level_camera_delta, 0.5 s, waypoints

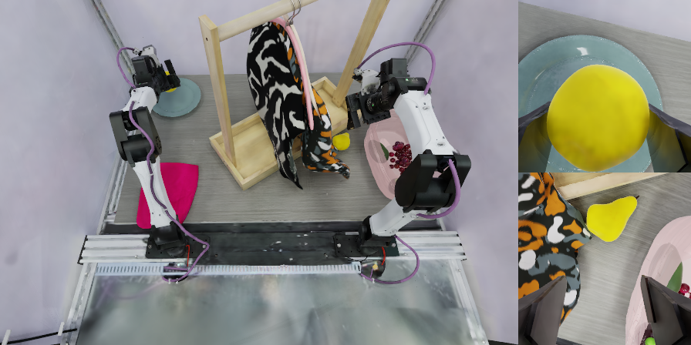R 320 716 556, -21 86 46, 93 4 36, 69. L -373 794 826, 1 47 88, 97 -23 11, 75. Camera 902, -1 89 46, 100 1 0

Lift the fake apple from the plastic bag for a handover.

R494518534498507502499 L486515536508494508460
